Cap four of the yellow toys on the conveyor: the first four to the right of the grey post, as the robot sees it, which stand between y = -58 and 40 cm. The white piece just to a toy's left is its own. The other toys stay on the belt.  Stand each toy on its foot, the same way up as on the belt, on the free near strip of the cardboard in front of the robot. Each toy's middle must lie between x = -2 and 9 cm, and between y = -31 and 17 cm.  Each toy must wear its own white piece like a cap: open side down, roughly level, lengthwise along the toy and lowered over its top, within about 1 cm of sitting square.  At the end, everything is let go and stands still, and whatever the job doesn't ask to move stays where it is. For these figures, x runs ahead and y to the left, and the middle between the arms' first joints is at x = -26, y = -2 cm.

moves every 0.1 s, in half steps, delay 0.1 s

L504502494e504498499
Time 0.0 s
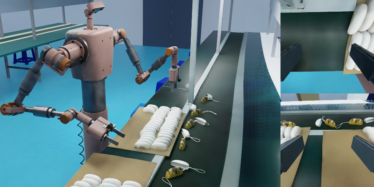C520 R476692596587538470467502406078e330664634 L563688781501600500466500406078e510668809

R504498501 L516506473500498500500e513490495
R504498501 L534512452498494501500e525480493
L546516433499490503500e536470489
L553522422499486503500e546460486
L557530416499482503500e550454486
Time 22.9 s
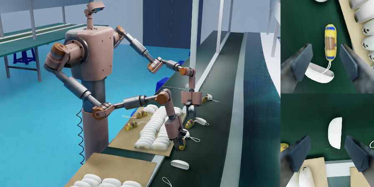C520 R553707591524596488457500410056e456655614 L585710707498595469421517558044e535637794

R494554477506506511500e517480500
R496538489505502507500e511486502
R496522495e507492502
R500508500e504496501
hold
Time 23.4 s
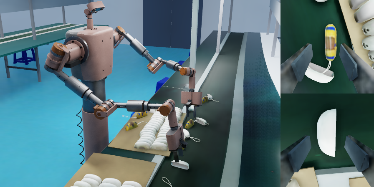C520 R552715587519598491455500411056e459652614 L585710707498595469421517558044e535638794

hold
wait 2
R504508501 L500510500
R507518502 L500518500500498500500
R505520502501498502500 L500522500
R501522502 L498524501
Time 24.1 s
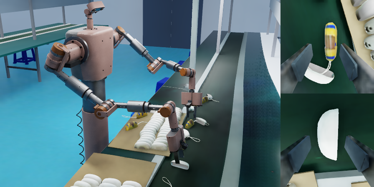C520 R553719587518598492456500410056e460652614 L586712707498595469420517558044e534638793

R500522500 L498522501
R500524500 L500522500500498500500
R500522500 L499524498
R500522500 L497524499
R500514500500500500460 L498522501
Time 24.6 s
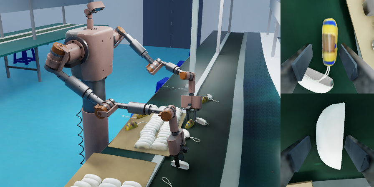C520 R553724588518598492456500410056e460651614 L586718707499595469420517557044e533640792

R498504501500500500460 L500522500
R500500500500500500465 L500514500500500500460
R502498499500500500465 L499504498500500500460
R500500500500500500465 L499500498500500500475
L500500500500500500475
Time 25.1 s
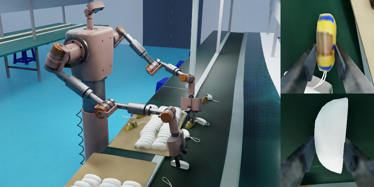C520 R553725588518598492456500410036e460651614 L586721707499595469420517557026e533640792

L500500500500500500475
hold
R499472503 L497472499
R499442503 L496442499
R487432528507490502490 L468430499502508499490
R476432557517480505490 L440430504504512499490
R470436570522478507490 L425436503504514501490
